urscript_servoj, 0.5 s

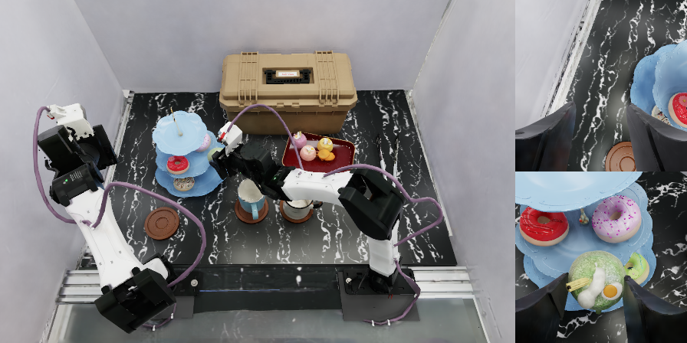R joints 56 111 70 28 4 1, 335 153 166, 62 76 -21, 77 -63 0, 50. L joints 34 60 67 -38 14 8, 277 443 286, 84 27 -48, 31 -95 1, 49. Camera -184 20 947, 51 2 -86, -1 -100 -3
servoj([0.9813, 1.9357, 1.2208, 0.4968, 0.0777, 0.0226]) # right
rq_move(113) # right
servoj([0.5980, 1.0423, 1.1653, -0.6558, 0.2487, 0.1373]) # left
rq_move(117) # left

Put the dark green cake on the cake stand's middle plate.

servoj([0.9876, 2.1047, 1.3713, 0.5527, 0.0187, 0.0138]) # right
rq_move(134) # right
rq_move(114) # left
